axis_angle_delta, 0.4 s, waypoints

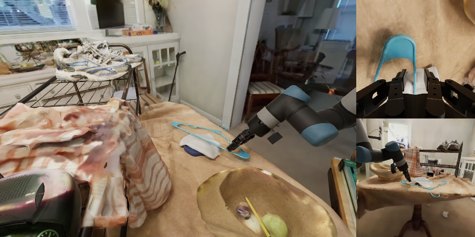R 477 -38 61, 54 26 -80, 17 90 41, 30. Camera 381 525 523, 45 -72 -52, -85 -52 -2

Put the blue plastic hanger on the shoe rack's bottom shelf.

position: 1.1 0.4 -1.5; rotation: -0.76 -0.38 -0.52 0.3; gripper: 3.1
